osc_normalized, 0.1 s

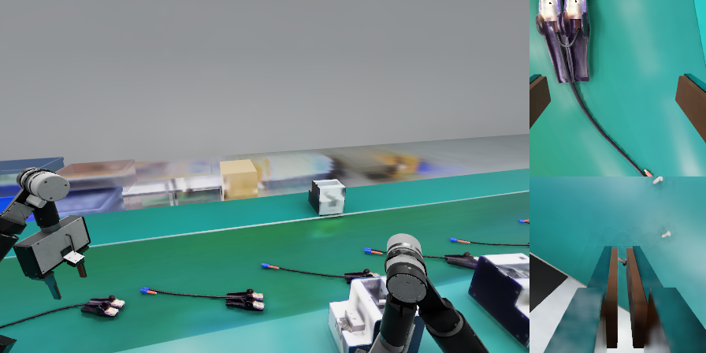R 435 -208 44, 3 2 -100, 74 -67 1, 4. L 648 524 146, 0 0 -100, -99 17 0, 70. Base. Camera 117 -1 626, 94 1 -34, 0 -100 -2

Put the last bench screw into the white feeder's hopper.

[0.034, 0.002, 0.137, 0.017, -0.038, 0.001, 1.00, 0.000, 0.000, 0.000, 0.000, 0.000, 0.000, -0.87, 0.000, 0.000, 0.000]
